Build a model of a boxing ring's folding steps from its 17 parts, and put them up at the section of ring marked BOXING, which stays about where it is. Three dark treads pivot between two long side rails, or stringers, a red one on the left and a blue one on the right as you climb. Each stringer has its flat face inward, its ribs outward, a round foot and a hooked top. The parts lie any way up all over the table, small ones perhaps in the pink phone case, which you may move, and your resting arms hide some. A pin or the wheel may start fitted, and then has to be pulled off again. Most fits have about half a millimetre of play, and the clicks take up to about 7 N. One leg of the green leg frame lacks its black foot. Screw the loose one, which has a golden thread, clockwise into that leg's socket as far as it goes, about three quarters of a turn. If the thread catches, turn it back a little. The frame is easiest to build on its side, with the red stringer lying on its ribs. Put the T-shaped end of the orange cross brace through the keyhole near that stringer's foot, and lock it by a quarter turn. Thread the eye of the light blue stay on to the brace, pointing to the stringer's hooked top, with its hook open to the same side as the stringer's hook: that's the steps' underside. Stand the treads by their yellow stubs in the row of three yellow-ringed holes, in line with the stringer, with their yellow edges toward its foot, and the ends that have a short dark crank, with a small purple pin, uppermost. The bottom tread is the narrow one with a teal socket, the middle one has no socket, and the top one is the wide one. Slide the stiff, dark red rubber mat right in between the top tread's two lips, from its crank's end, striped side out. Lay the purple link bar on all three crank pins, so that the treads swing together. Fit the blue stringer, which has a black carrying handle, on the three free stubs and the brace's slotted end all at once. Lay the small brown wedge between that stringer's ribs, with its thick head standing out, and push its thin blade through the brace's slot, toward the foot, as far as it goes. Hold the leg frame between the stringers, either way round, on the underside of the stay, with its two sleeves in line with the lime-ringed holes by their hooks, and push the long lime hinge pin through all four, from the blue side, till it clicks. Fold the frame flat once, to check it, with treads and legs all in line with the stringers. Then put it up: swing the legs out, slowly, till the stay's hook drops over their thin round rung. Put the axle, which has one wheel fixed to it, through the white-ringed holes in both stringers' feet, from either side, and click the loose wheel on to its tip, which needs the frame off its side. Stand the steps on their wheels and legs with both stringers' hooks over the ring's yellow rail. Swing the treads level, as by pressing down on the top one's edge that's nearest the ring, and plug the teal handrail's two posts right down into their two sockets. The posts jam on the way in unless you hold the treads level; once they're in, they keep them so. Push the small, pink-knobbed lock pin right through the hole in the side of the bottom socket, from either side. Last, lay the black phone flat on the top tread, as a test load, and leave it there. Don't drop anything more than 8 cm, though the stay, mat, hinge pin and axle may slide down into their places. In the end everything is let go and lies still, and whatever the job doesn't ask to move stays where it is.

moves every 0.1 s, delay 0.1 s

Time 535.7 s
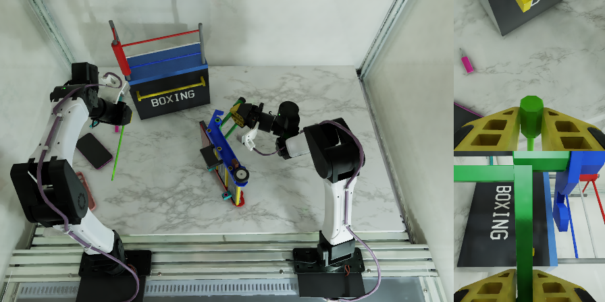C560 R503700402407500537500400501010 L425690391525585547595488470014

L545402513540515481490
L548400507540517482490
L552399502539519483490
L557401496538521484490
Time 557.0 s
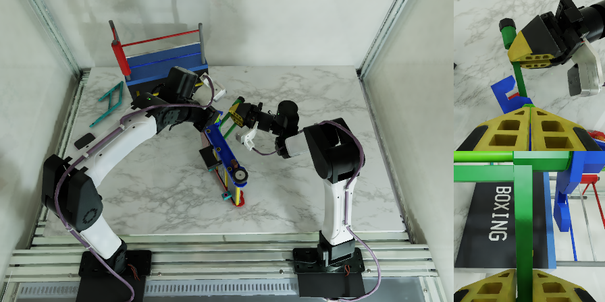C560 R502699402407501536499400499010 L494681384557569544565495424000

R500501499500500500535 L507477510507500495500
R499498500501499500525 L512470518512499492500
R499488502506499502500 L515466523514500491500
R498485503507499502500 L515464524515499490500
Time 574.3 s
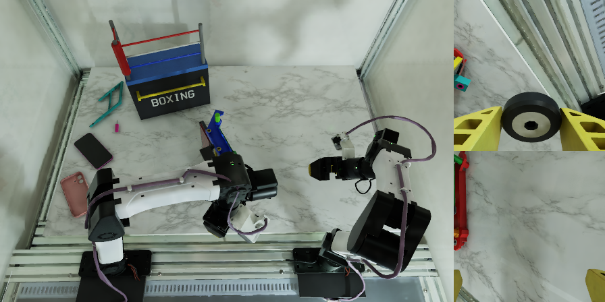C560 R570708353442574535582549530092 L500698307491599494448490415041

L575533526510485492490
L571539535509483491490
L561544545507482492490
L553547553506480492490
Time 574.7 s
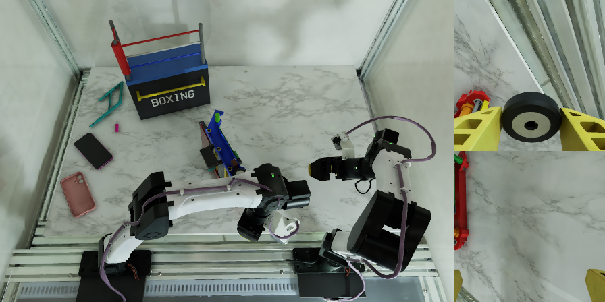C560 R570708353442574535582549530092 L519712310491600496457493410041

L540544547506484492490
L531539535506488492490
L525530520506493492490
L520528512506496493490
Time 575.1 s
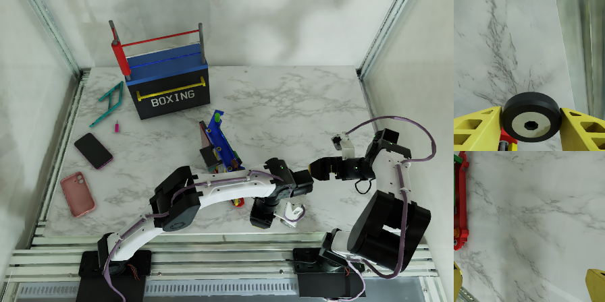C560 R570709353442574535582549530092 L526728322493600496470494405041

L516524509505497495490
L516520509505497496490
L516512509505497495490
L514507509505497496490
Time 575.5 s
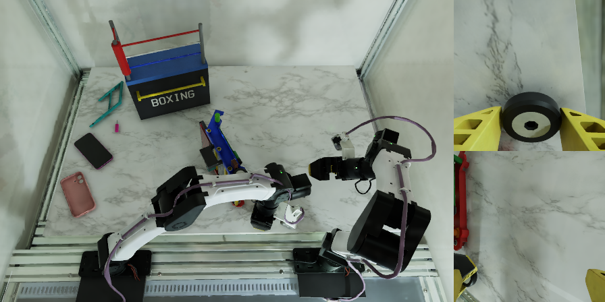C560 R570709353442574535582550530092 L528735323494600496470495405041

L512504508505497496490
L512502508505497497490
L511501507505497497490
L511501507504497497490
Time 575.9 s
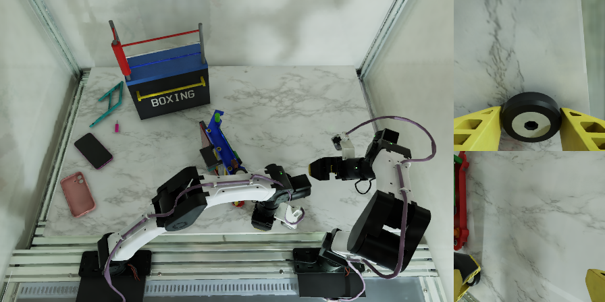C560 R570709353442574535582550530092 L528736323495600497470496405041

L510500507504497497490
L510500507504498497490
L509500506503499498490
L506500504
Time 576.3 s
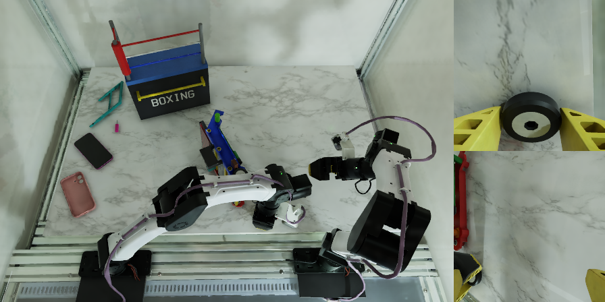C560 R570709353442574535582550530092 L529736324496600499473498404041

L503500502
hold
hold
L500500500500501500521
L500500500500501500521
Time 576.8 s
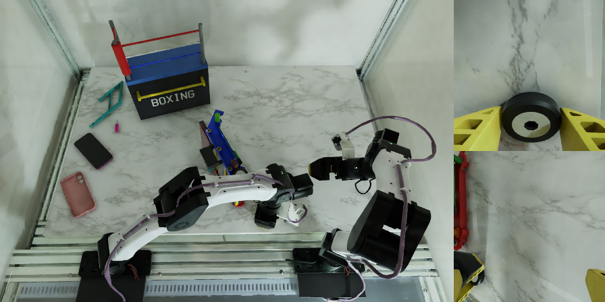C560 R570709353442574535582550530092 L531736325498600500473499404041

L500500500500501500519
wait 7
L493490498500500503500
L487480497499500505500
L489469492500499503500
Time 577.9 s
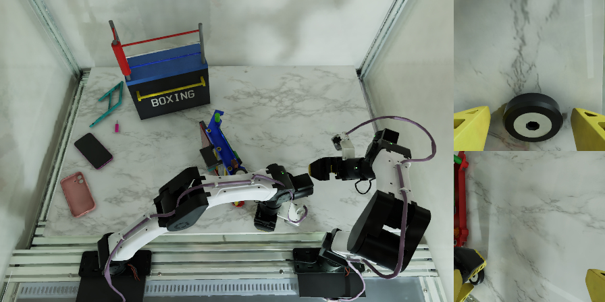C560 R570709352443574535582549530092 L531736325498600500473500404060

L492461487502499501500
L489447472503500496500
L488431458504500491500
L484416454503496483500
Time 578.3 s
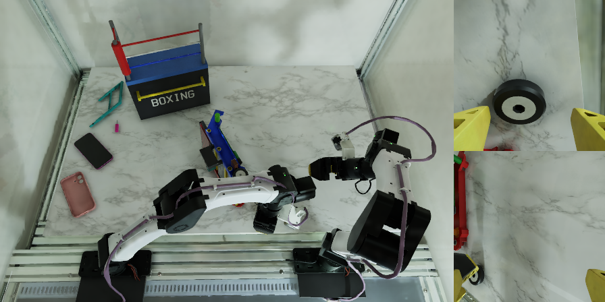C560 R570709352443574535582549530092 L529731321496600502471500404060

L483414457502491477500
L480421472499482471500
L482429482497476466500
L482437497493470463500
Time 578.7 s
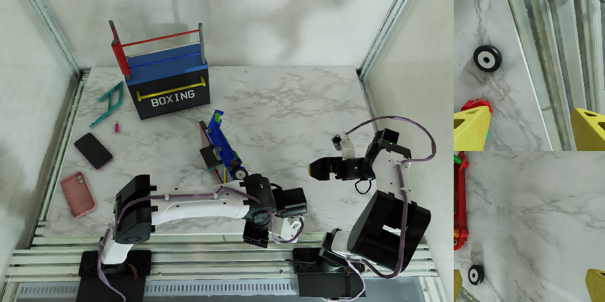C560 R570709352443574535582549530092 L522707307514599505476508403060

L483441506491468460500
L486448515489466458500
L489452522487465457500
L494456526486466456500
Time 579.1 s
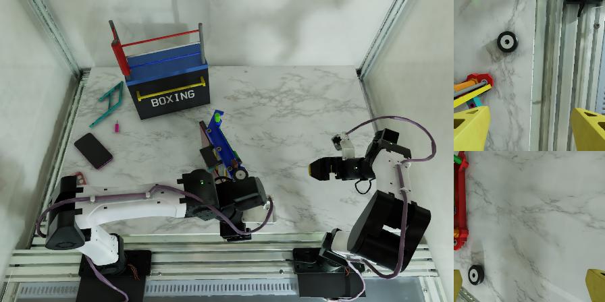C560 R570709352443574535582549530092 L513695309538592510503509400060

L497456528485467455500
L498456530485468454500
L498454531486469452500
L496451532486471450500
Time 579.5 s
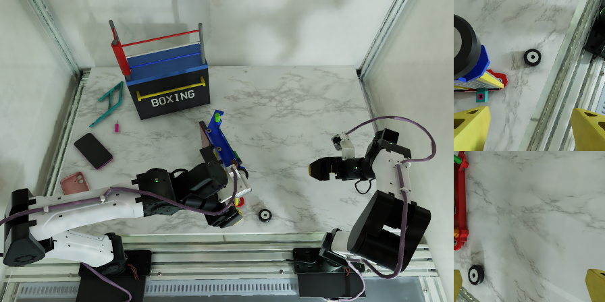C560 R570709352443574535582549530092 L506689319561577520539493408060

L494449533487472449500
L490446534488474447500
L487444533490475446500
L481443532491476444500
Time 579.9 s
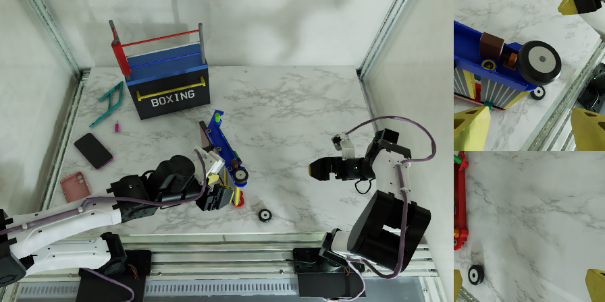C560 R570709352443574535582549530092 L499683332576552539561462431060

L477441530492477443500
L471441528493479441500
L466440527495480440500
L460442525496480439500
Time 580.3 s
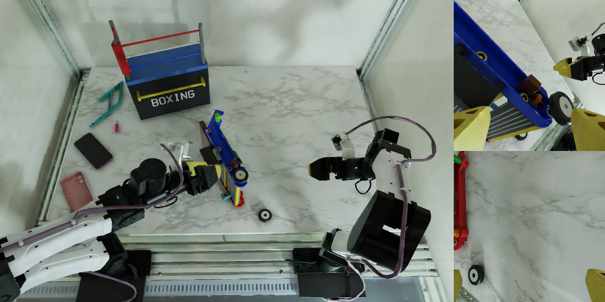C560 R570709352443574535582549530092 L490679343578525557555430454060

L456442521497480438500
L454453518496480441500
L452463516496480444500
L461481513493482452500
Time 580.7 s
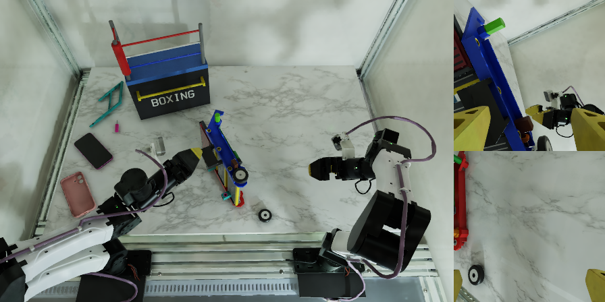C560 R570709352443574535582549530092 L480676351568499574528408473060

L471496510491484460500
L485504504491488469500
L494507499491491474500
L510510490493498484500
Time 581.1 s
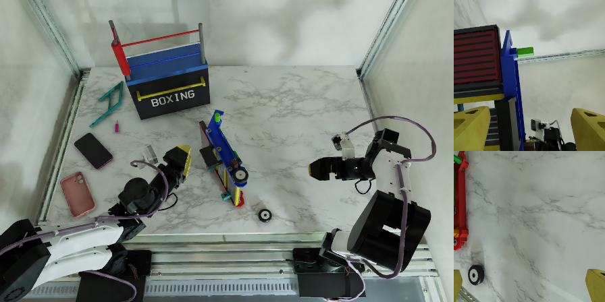C560 R570709352443574535582549530092 L475685355554498584508401492060

L521517484493504492500
L515507486497504494500
L504494492501501492500
L495480498504498489500
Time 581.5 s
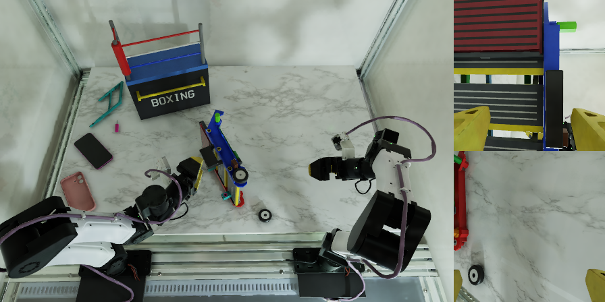C560 R570709352443574535582549530092 L482696351557508582510401503060

L494478499504498489500
L494480498504499490500
L495481498504499490500
L495482498504499491500
